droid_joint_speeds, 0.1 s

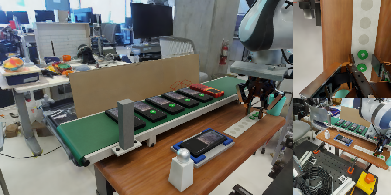R joints -1 32 -19 -127 18 156 50, 499 -204 20, -2 -3 -100, 99 11 -2, 35. Camera 251 422 295, 75 -55 -37, -59 -81 2

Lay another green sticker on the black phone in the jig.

[0.00, -0.01, 0.00, -0.01, 0.01, 0.02, 0.00, 0.61]
